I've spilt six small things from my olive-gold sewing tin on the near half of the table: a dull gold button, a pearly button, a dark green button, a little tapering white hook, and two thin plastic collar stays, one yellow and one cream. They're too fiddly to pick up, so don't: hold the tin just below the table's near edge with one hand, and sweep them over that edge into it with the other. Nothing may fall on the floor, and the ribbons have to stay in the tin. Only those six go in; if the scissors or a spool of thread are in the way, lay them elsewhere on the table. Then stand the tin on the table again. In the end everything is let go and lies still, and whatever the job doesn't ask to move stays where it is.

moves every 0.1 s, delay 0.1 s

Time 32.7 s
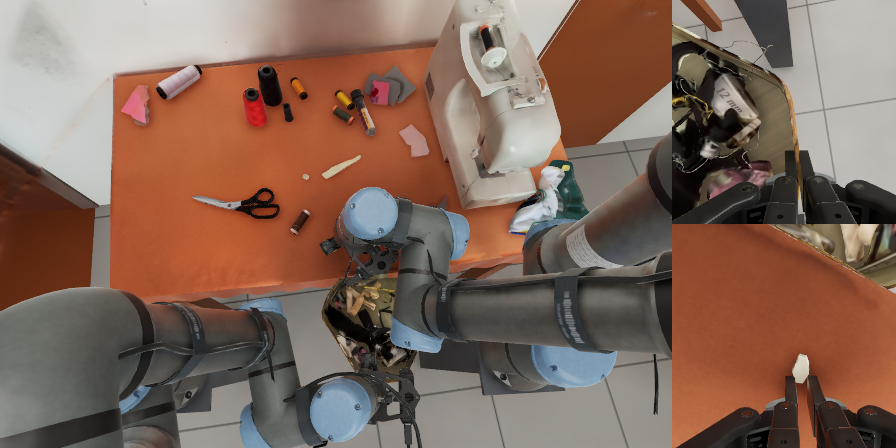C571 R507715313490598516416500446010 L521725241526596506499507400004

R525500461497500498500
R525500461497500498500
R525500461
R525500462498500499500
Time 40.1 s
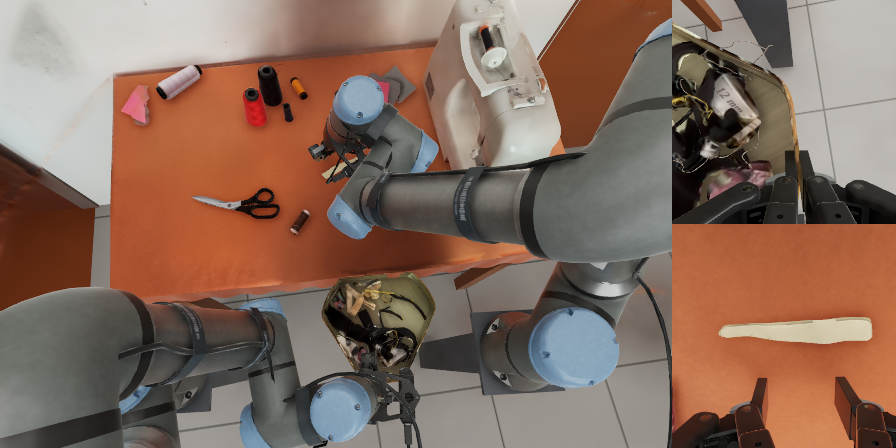C571 R498711369486596524414500449048 L521725241526596506499507400004

R502514498
R502512497
R506507489
R510504481500501500500
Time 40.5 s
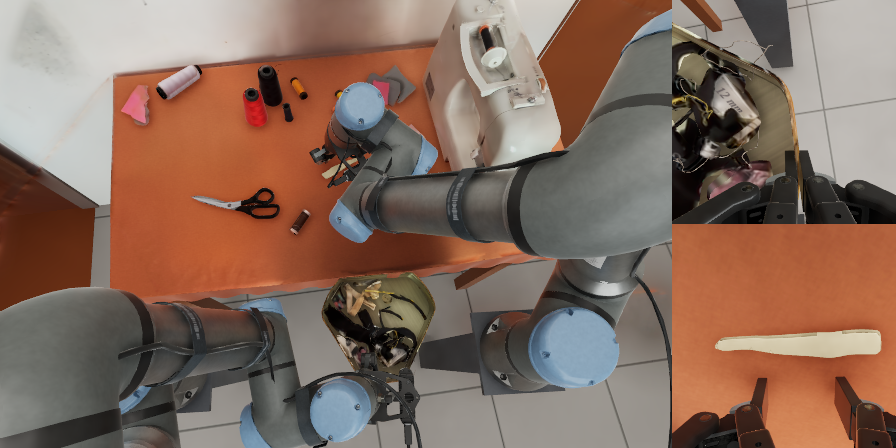C571 R499715368486596524414500449048 L521725241526596506499507400004

R515501469500503500500
R516499464500505500500
R517499459500507500500
R517499459500508500500
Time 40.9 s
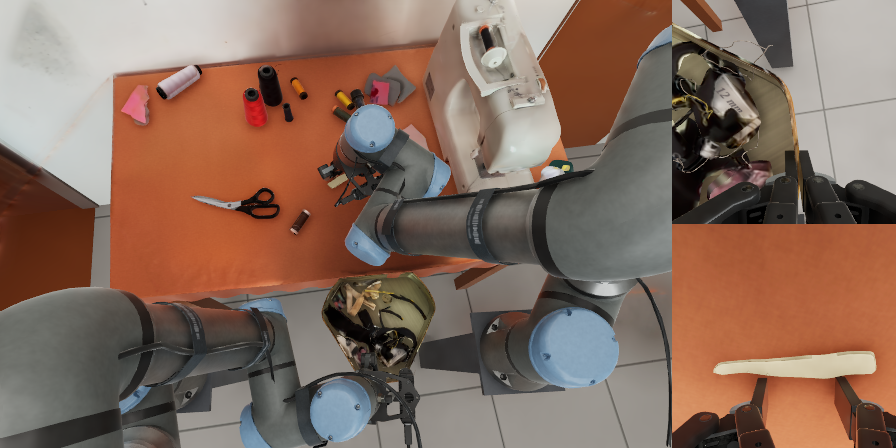C571 R505715356488596524411500454048 L521725241526596506499507400004

R517499458499509500500
R516499458498509500500
R516500457497510499500
R515500458497511499500
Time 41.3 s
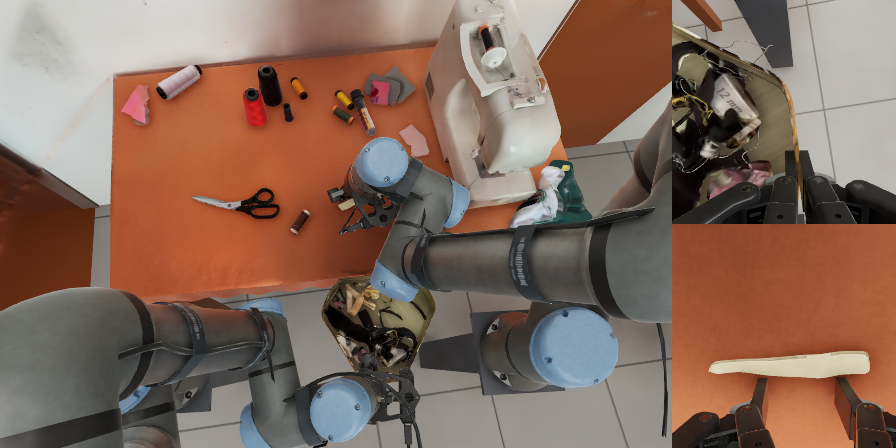C571 R512715341491597524407500464048 L521725241526596506499507400004

R514500458497511499500
R513500457497511499500
R512500456497510499500
R512500457497509499500
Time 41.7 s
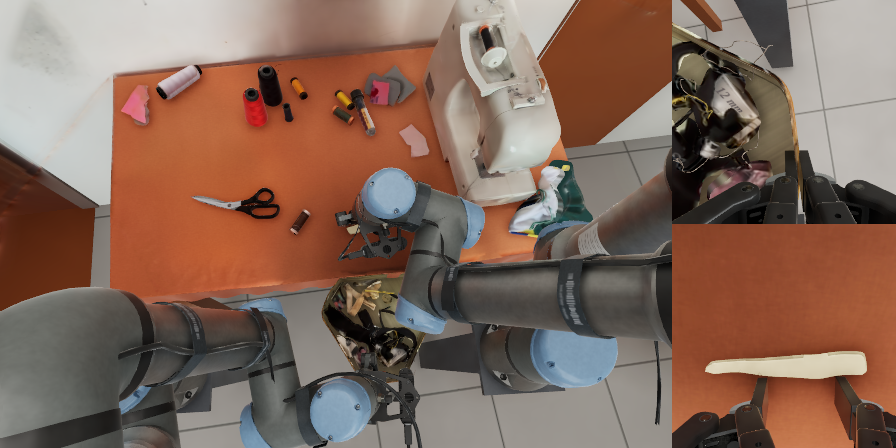C571 R517715325495598521402500478048 L521725241526596506499507400004

R511500456497508500500
R511500456497508500500
R510500455497506500500
R510500455496505499500
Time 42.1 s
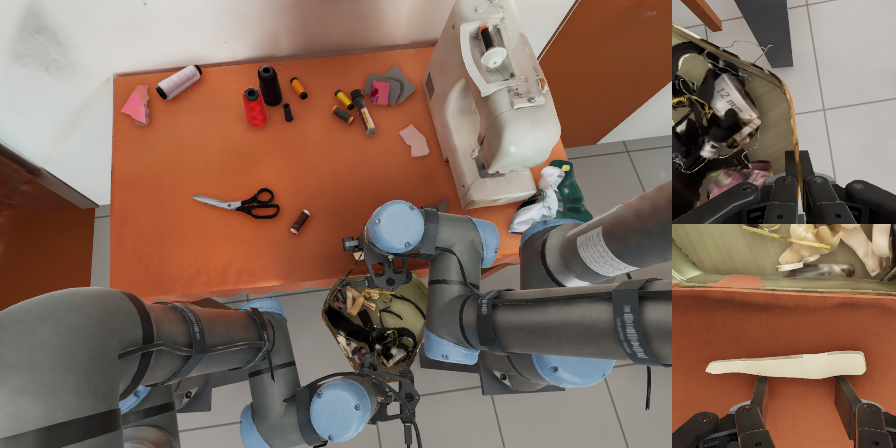C571 R521715309498598518401500488048 L521725241526596506499507400004

R509500455497502500500
R508500455497501500500
R506484469
R504468483497500499500
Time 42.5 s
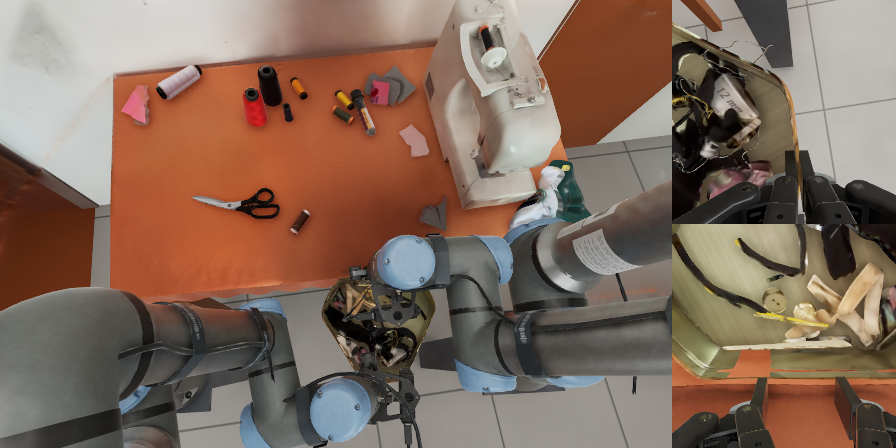C571 R524715294499599514401500490048 L521725241526596506499507400004

R502448510494500500500
R502442526490499499500
R502447533490499499500
R502457526491499499500
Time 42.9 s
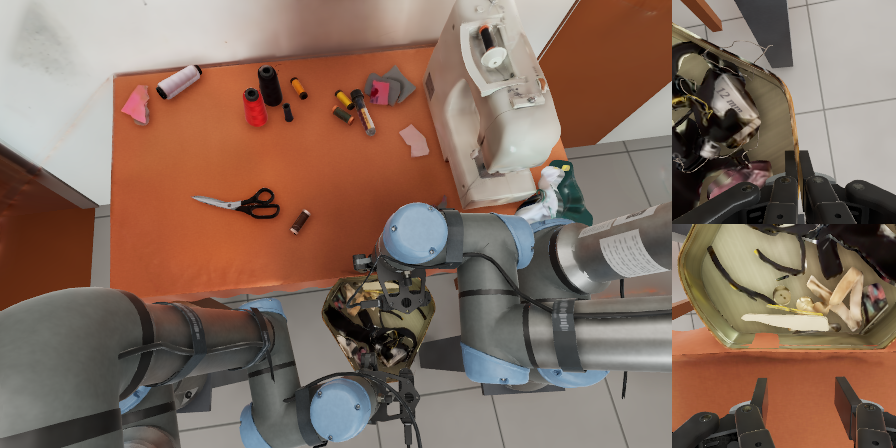C571 R525695300500600504401500489048 L521725241526596506499507400004

R501478513495499500500
R500490506
hold
hold
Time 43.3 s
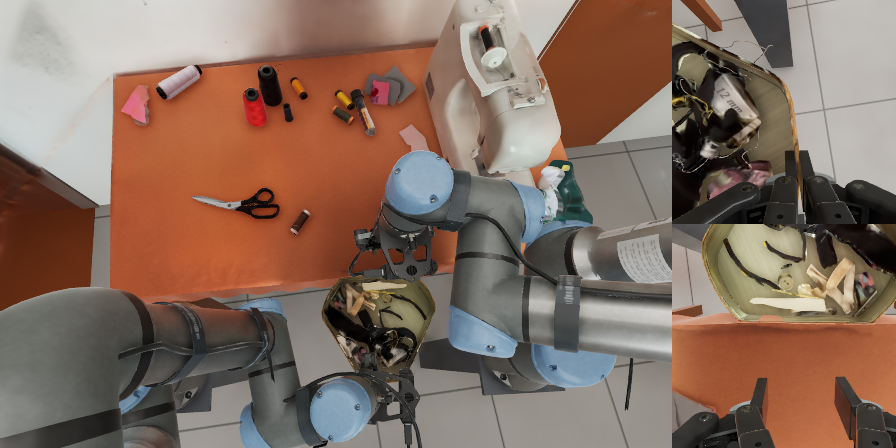C571 R525689304499600500401499488048 L521725241526596506499507400004

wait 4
R507492500 L501492494
R515484501 L502484486
R528469502 L502463485
R537461503 L501449490
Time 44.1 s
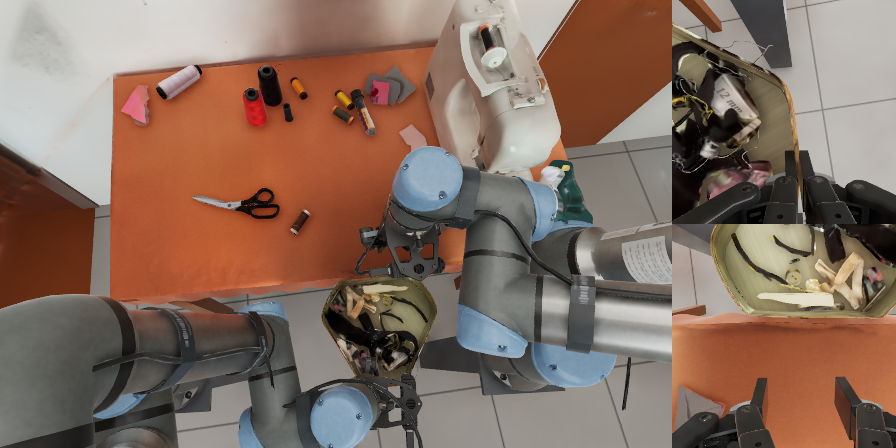C571 R530685304500600500401500488048 L522720237525597507499507400004

R543453502 L501438497
R543453502 L501439498
R542453502 L497457526
R542455503 L494475552
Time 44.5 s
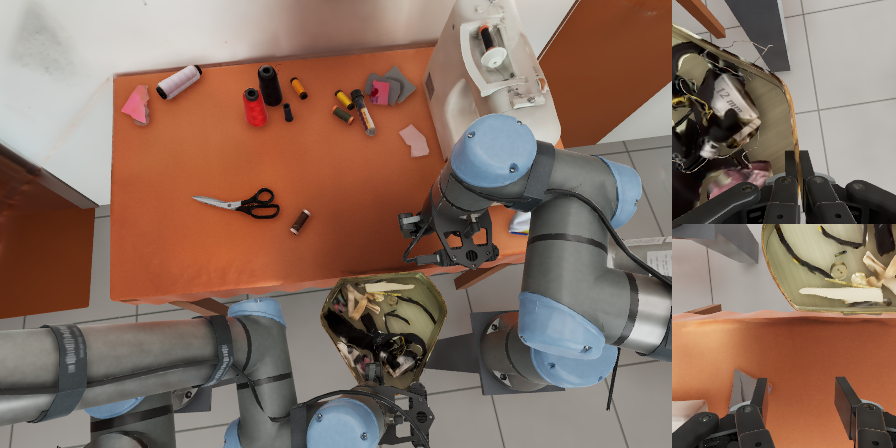C571 R546668305500600500401500488048 L522699238526596507499507400004

R533464502 L490494574
R524473502 L490498574
R511487501 L489501575
R505494500 L490500575
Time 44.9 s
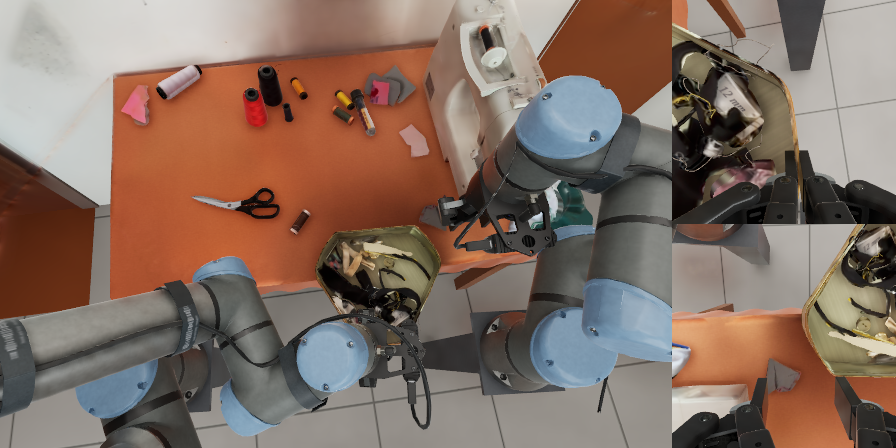C571 R556657306500600500401500488048 L518697265526596507500507400004

L490500575
L491500576
L490500576
L490500576
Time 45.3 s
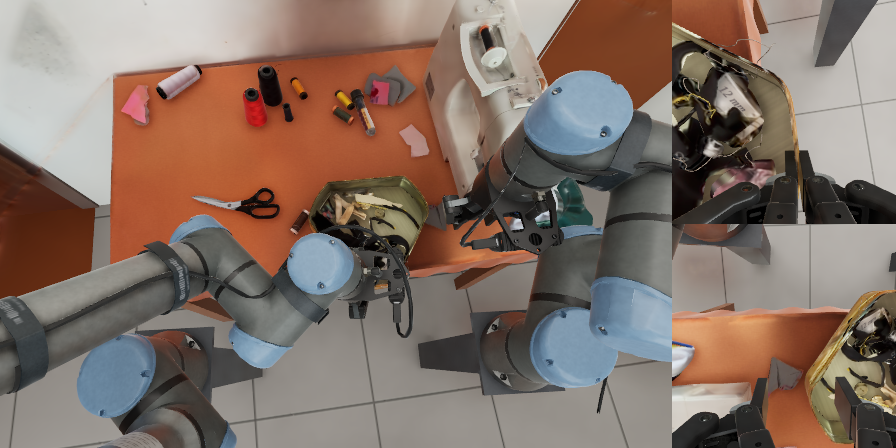C571 R556656306500600500401500488048 L514697293526596507500507400004

L492508566
L494517556
L497523531
L498523515
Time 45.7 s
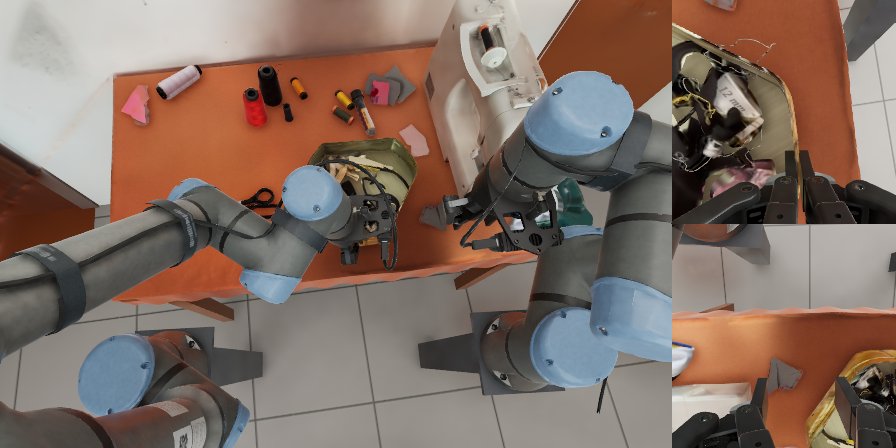C571 R556657306500600500401500488048 L512702314526596507500507400004

L500515501
L500507500
hold
hold
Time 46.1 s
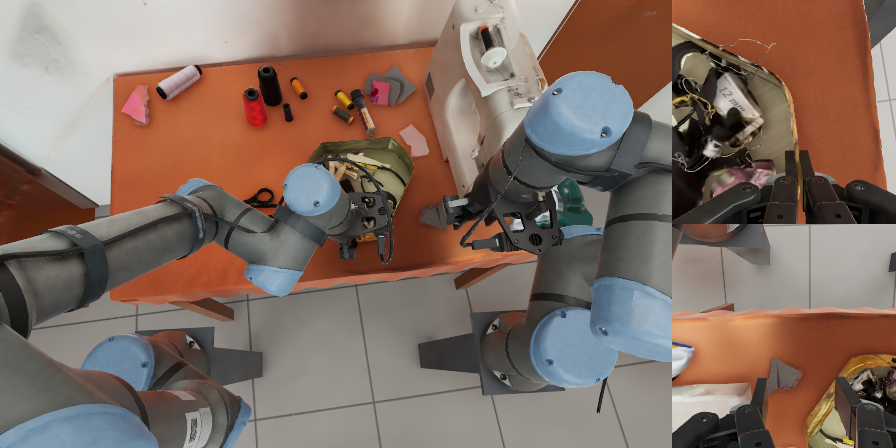C571 R556657305500600500401500488048 L512706314526596507500507400004

L500501500
L500502500
L500502500500500500514
L500502499500500501514
L500501499500500501514
hold
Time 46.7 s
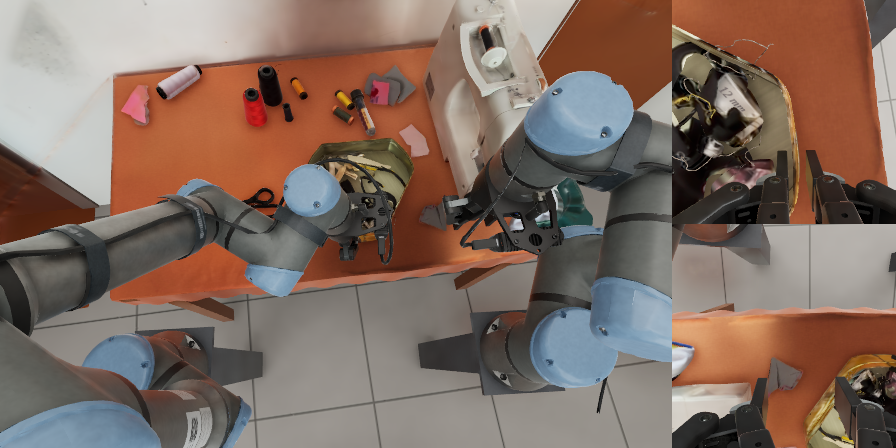C571 R556657305500600500401500488048 L512707314525596507499507400018

L499486500
L499471500
L487451498
L476444496
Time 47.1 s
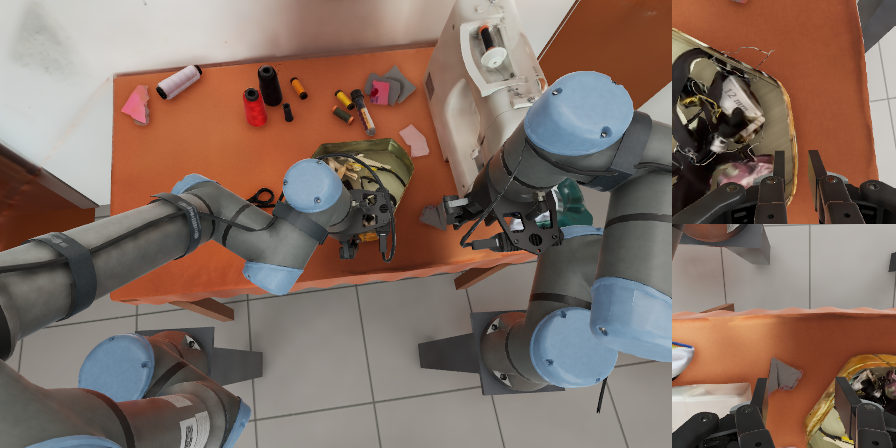C571 R556657305500600500401500488048 L511698314525597506499507400018

L471450495
L476461496
L486480498
L495491500
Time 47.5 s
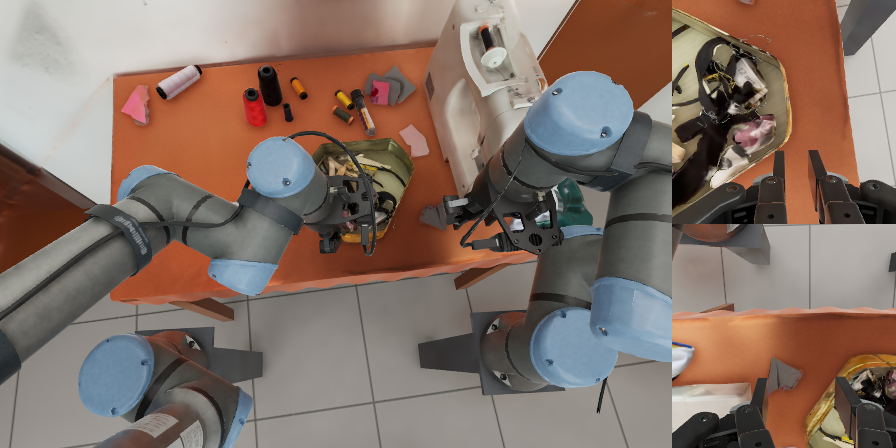C571 R556657305500600500401500488048 L501683312525597507499507400018

L500500500
hold
hold
hold
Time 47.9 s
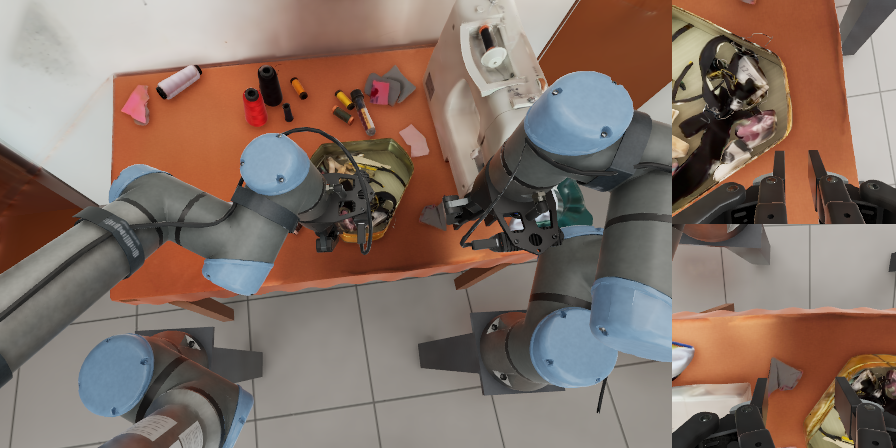C571 R556657305500600500401500488048 L502683312525597507499507400018

hold
hold
hold
hold
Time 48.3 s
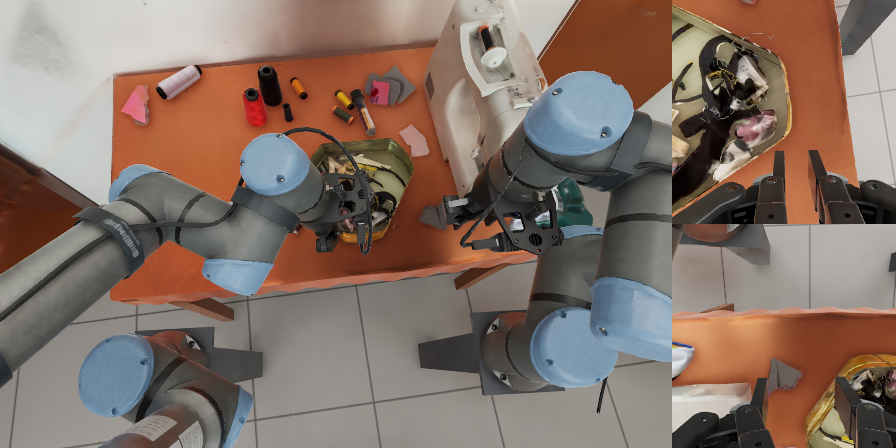C571 R556657305500600500401500488048 L501683312525597507499507400018

hold
hold
hold
hold
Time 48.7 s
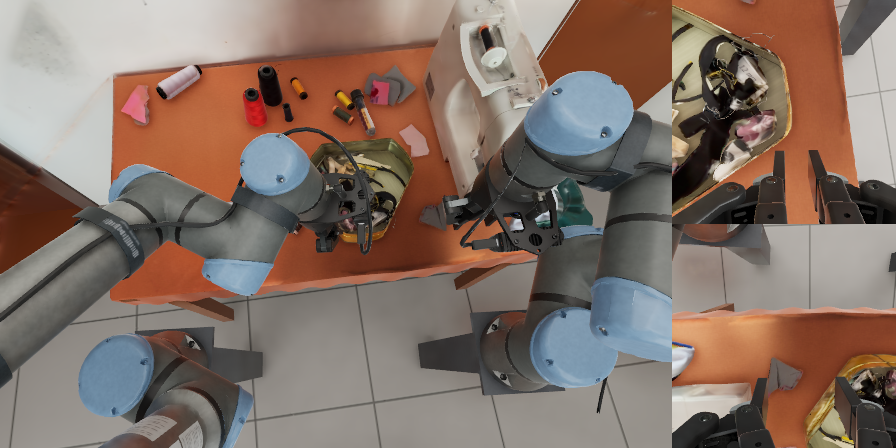C571 R556657305500600500401500488048 L501683312525597507499507400018

done
